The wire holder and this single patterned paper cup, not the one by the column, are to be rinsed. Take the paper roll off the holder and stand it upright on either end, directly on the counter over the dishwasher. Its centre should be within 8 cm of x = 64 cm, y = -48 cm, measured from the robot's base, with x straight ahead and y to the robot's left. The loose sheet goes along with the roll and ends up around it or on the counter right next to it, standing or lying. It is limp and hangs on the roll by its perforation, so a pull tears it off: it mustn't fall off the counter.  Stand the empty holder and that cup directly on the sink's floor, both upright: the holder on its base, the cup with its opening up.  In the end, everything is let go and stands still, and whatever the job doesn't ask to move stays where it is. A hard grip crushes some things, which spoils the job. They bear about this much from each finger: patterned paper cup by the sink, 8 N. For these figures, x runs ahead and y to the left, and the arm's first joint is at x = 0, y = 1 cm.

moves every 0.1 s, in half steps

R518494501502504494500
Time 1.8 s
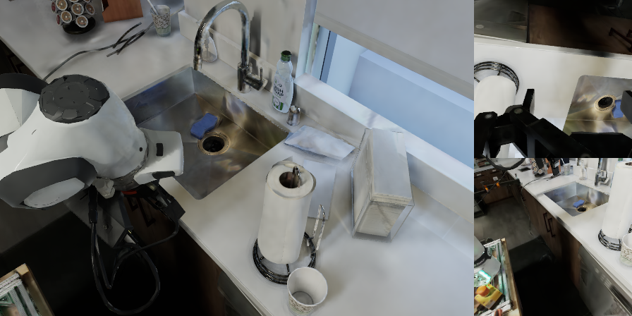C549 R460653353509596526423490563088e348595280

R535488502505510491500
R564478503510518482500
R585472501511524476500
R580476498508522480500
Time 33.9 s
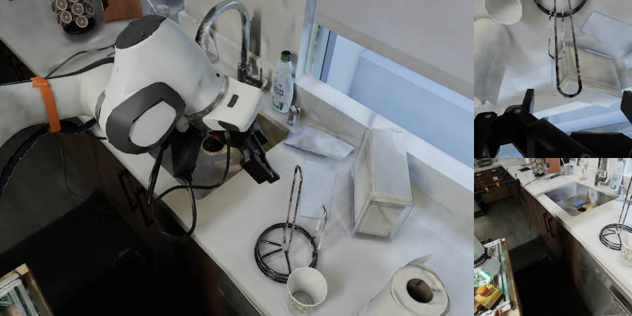C549 R514638366554584509484501599089e374590303

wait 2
R511518504
R525534506501496502500
R543556509502494501489
R557566513502492501489
R556558515501492496492
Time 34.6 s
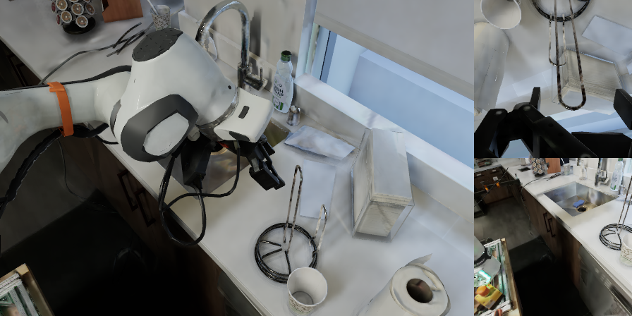C549 R518645366552585508483501599077e378590306

R554550515501492496493
R548538515504494495494
R544528514504494495494
R538522512504494495500
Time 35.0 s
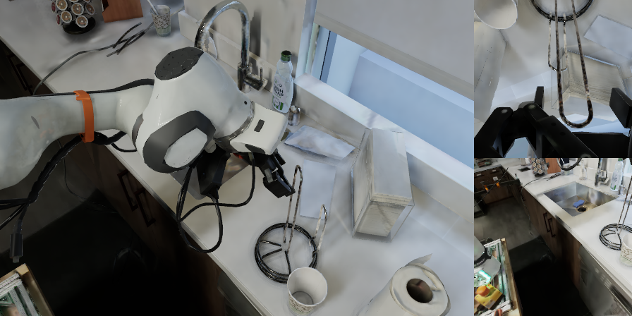C549 R523652367552585509483501599071e382591309

R534516511502494494495
R531514509502494494495
R529512509504494495500
R529510509504494495500
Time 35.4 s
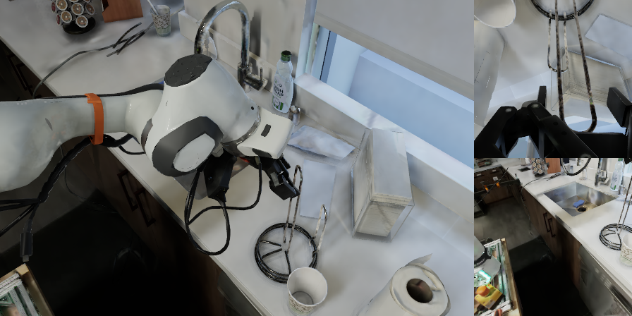C549 R525655368552585509482501598066e385592311

R529510509504496495500
R527510508502496494500
R522506509502496494500
R519502508502494494500
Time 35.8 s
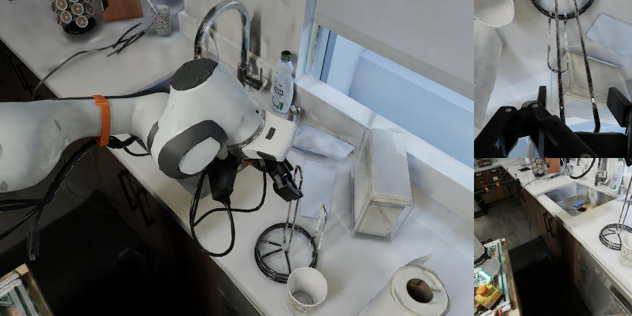C549 R527657368552585509482501598066e386592312

R517498507504496495500
R515496505504496495500
R513496504504496495500
R513496504502494494500
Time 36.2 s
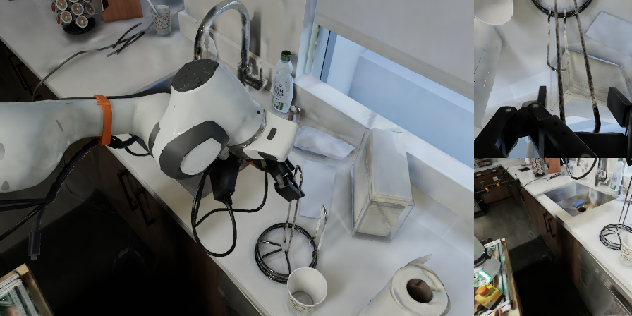C549 R528657368553585509482500598066e387592312

R511498505501496496500
R507500504
R503500505
hold
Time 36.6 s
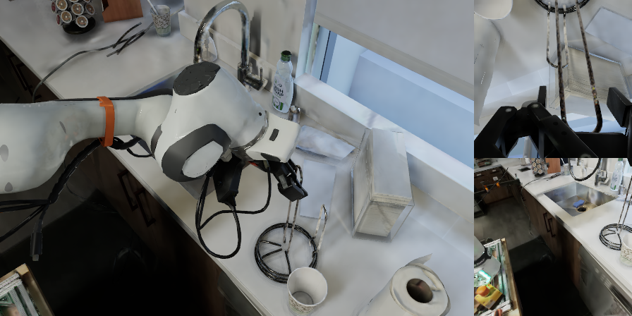C549 R529657368554584510481500598066e387592312

hold
hold
hold
hold
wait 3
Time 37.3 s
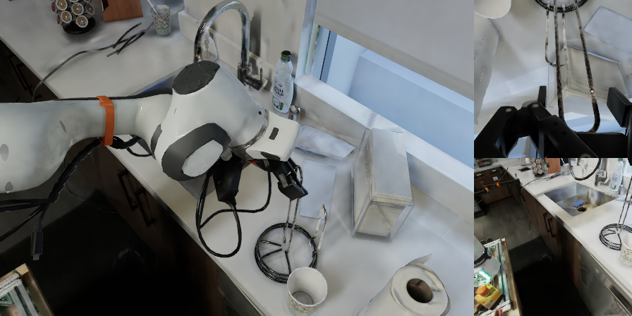C549 R529656369554584511480500598066e387593312

hold
R499502498500500500460
R499502498500500500460
R498500499500500500460
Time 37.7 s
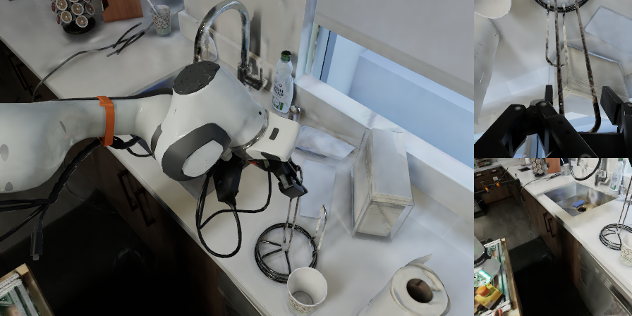C549 R529656369554584511480500598050e387593312

R498502499500500500464
R498502499500500500473
R498502499500500500481
R498500499500500500481
R498500499500500500481
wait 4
R498484501
R497466503
R496438505
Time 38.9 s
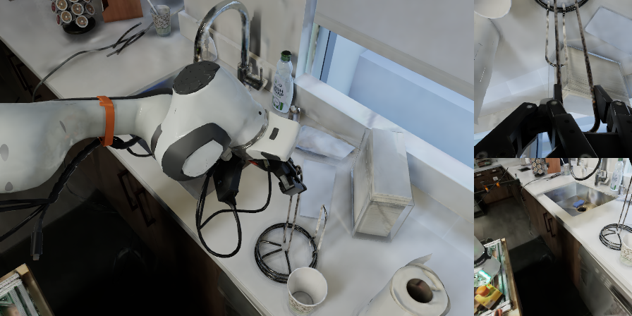C549 R529656369553584510480500598038e387593312

R496410507
R498382508
R500364508
R496374505
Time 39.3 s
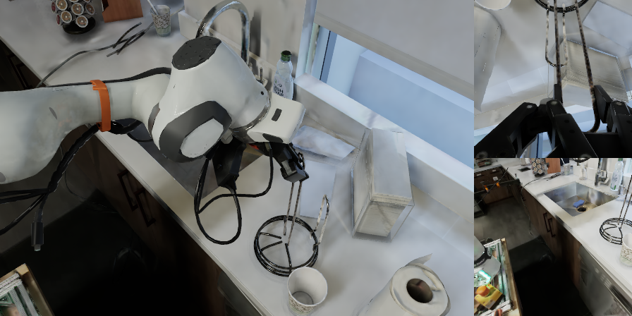C549 R529646370553584510481500598038e387592313

R494390505
R495420503
R495444503
R496460501
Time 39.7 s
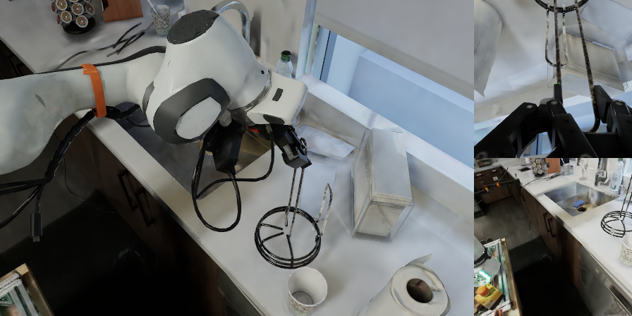C549 R529638370553584510481500598038e387592312

R496466501
R498466501
R498468501
R498476499
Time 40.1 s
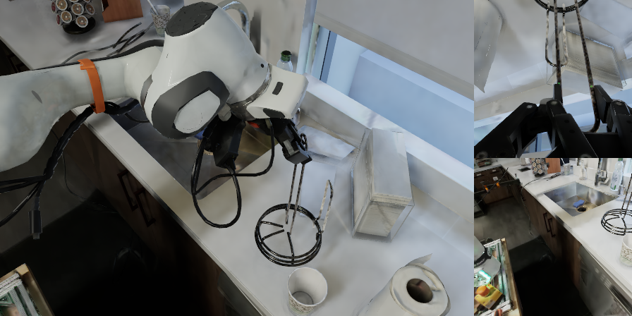C549 R529635371554584510481500598038e387592312

R499486498
R497496497
R499502496
R499504498
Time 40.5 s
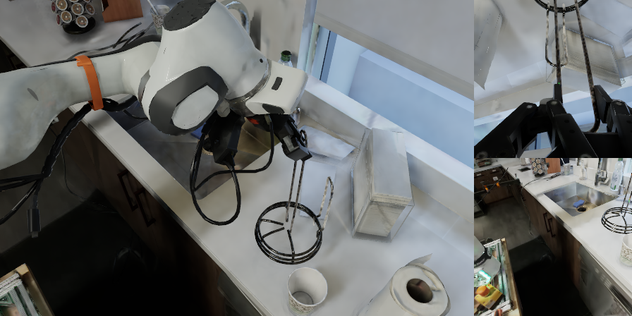C549 R529634371554584511480500598038e386592312

R501504498
R501504498
R501504498
R501504498
hold
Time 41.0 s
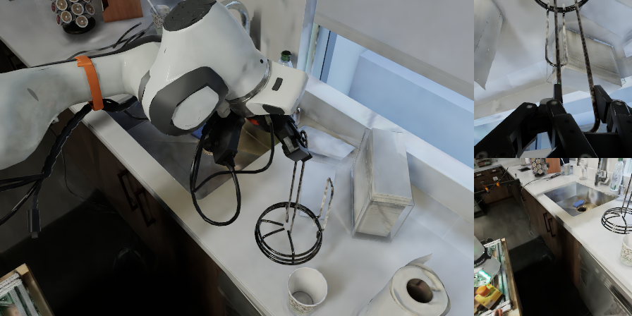C549 R529634370554584511481500598038e386592312

hold
hold
hold
hold
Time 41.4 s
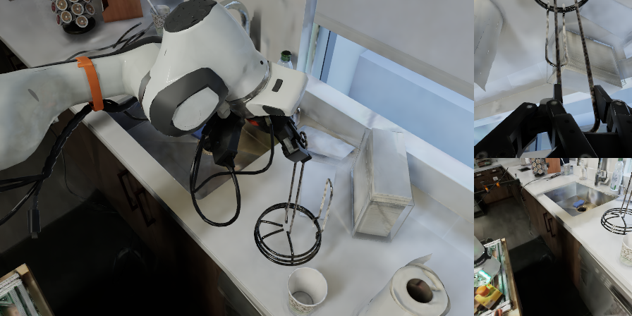C549 R529634370553584510480500598038e386592312

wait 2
R483498520500492500490
R467498540500484500490
R448498559502476501490
R435498570502470501490
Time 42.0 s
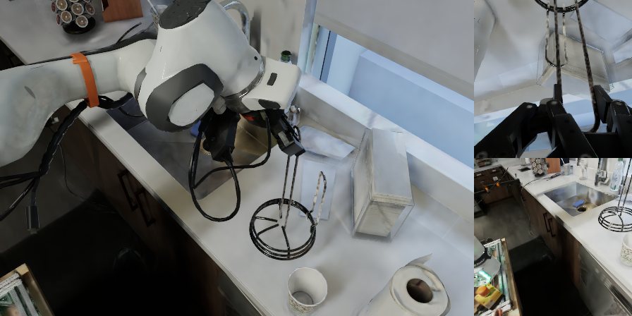C549 R525634376552584514473501596038e385592312

R429498574502468499490
R446498554502476499490
R446498554503476497490
R445498556503474497490
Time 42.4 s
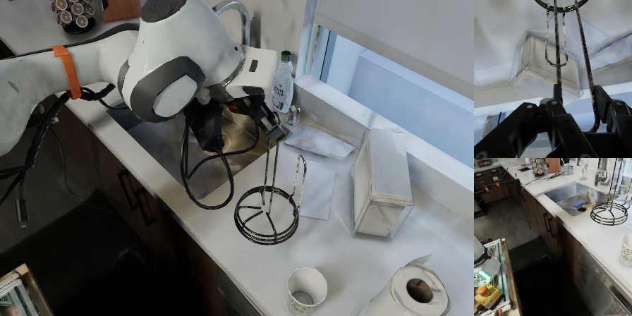C549 R516634385549585521460500592038e382591311

R440498567503470497490
R450498554502476499490
R449498557502476499490
R446498561502474499490
